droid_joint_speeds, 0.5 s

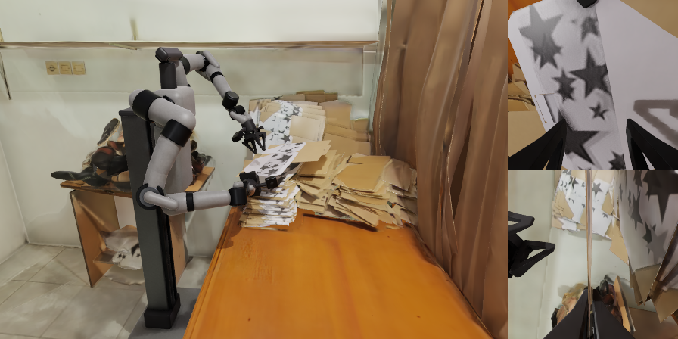R joints 22 31 -7 -126 82 66 -24, 304 27 202, 12 99 4, 21 1 -98, 3. L joints -97 76 -112 -137 -13 22 -31, 316 133 284, 42 -18 -89, -72 52 -45, 50. Camera 406 -1202 681, -8 94 -34, 100 8 0

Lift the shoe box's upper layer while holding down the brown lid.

[0.63, 0.34, 1.00, -0.19, 0.54, 0.02, -0.17, 1.00, 0.07, -0.30, -0.03, -0.05, 0.07, -0.02, 0.42, 0.44]
